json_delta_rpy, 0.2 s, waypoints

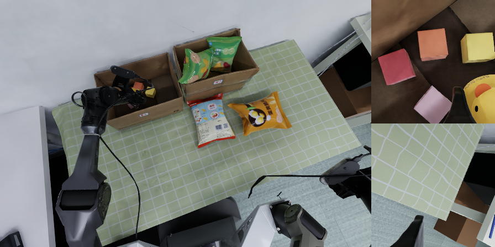R 139 -455 254, 49 -50 -71, 45 -56 70, 100. L 571 118 122, 39 -29 -87, -57 -82 2, 42. Camera 236 3 763, 25 -7 -97, -26 -97 0

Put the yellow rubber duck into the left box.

{"right": {"position": {"x": -0.2, "y": 0.3, "z": 0.7}, "rotation": {"roll": 0.0, "pitch": 0.1, "yaw": 0.7}, "grip": 1.00}, "left": {"position": {"x": 17.5, "y": -4.8, "z": -36.9}, "rotation": {"roll": -0.8, "pitch": -1.2, "yaw": 0.1}, "grip": 0.37}}
